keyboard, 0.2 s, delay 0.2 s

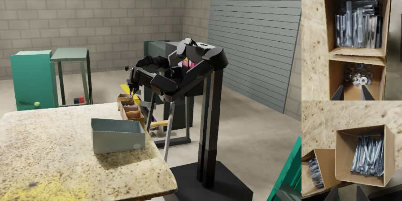R -156 614 2085, -49 76 -44, 12 55 82, 19. L -130 614 1825, -24 96 15, 94 19 27, 18. Camera 817, 0 34 94, 100 0 0

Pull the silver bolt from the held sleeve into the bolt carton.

L> d5 r12 s43 i1
